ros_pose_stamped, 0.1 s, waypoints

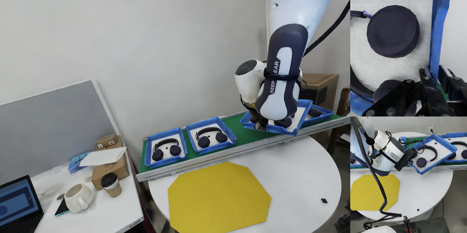R 546 -161 183, 18 -40 -90, -43 79 -43, 18. Camera 58 315 599, 90 -17 -40, -28 -93 -24
pose: {position: {x: 0.5461, y: -0.1609, z: 0.1835}, orientation: {x: -0.238, y: 0.945, z: -0.220, w: 0.039}}
gripper: {position: 0.0178}

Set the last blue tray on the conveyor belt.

pose: {position: {x: 0.5739, y: -0.1759, z: 0.1793}, orientation: {x: -0.320, y: 0.921, z: -0.210, w: 0.069}}
gripper: {position: 0.0000}
